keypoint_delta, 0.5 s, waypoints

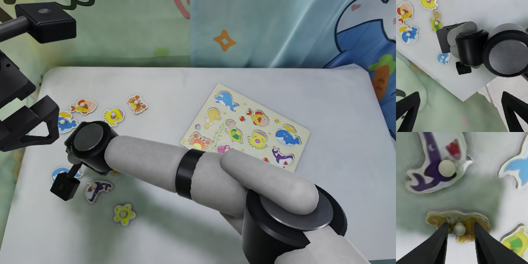R -192 589 155, 0 100 0, -87 0 50, 28. L -203 291 137, 3 100 -1, 75 -3 -66, 89. Camera 607, 6 93 38, 100 -6 0

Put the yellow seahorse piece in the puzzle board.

R500500499475501514524501486
